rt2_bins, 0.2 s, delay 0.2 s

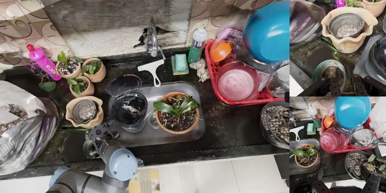R 373 -373 414, 45 -3 -89, 0 -100 3, 87. L 314 253 110, 39 49 -78, 64 -75 -15, 25. Camera 154 6 895, 41 7 -91, 3 -100 -7

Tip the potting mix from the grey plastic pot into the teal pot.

0 128 128 128 128 128 128 1 134 130 135 127 128 121 181
